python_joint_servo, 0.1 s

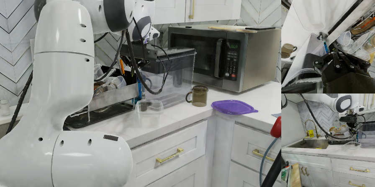R joints -6 19 -10 -91 24 133 -20, 751 -142 189, 45 13 -89, 8 98 19, 4. Camera -475 -126 474, 95 -4 -30, -4 -100 0
arm.servo_j([-0.100, 0.339, -0.173, -1.582, 0.426, 2.321, -0.356])
arm.gripper.move(0.004)

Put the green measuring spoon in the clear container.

arm.servo_j([-0.094, 0.303, -0.181, -1.564, 0.403, 2.268, -0.328])
arm.gripper.move(0.000)
